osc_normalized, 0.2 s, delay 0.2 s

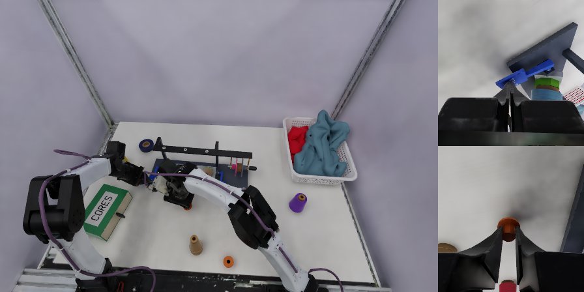R 289 91 36, 8 27 -96, 98 -20 3, 19. L 387 266 40, 36 -23 -90, 84 -35 42, 0. Camera -73 -54 849, 63 3 -77, 5 -100 0

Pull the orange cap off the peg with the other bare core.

[-0.001, 0.004, 0.005, 0.002, -0.002, 0.010, 1.00, 0.000, 0.000, 0.000, 0.000, 0.000, 0.000, 1.00]
